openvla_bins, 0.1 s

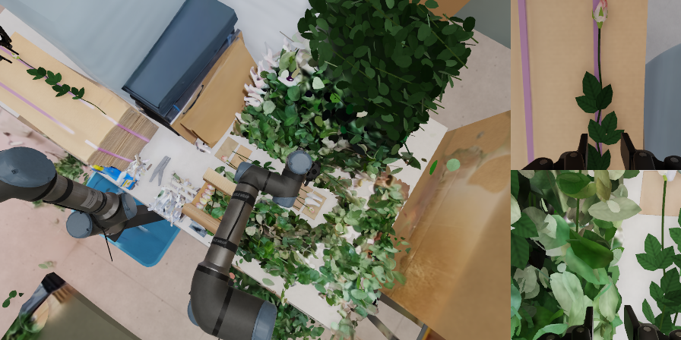R 167 -40 1034, 8 -5 100, -49 87 8, 32. L -862 -403 807, -2 10 99, 56 -83 10, 34. Camera 1186, 0 -12 -99

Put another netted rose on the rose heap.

122 145 131 125 126 125 94 128 128 128 128 128 128 100
